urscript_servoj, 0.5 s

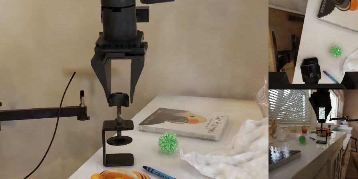R joints 14 119 113 -79 -12 -70, 395 92 123, 4 22 -97, 100 -10 2, 36. Camera 421 -465 253, 0 98 -21, 100 0 0
servoj([0.2433, 2.0703, 1.9764, -1.3807, -0.2071, -1.2245])
rq_move(131)

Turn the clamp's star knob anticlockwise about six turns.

servoj([0.2455, 2.0651, 1.9684, -1.4395, -0.2369, -1.6006])
rq_move(118)
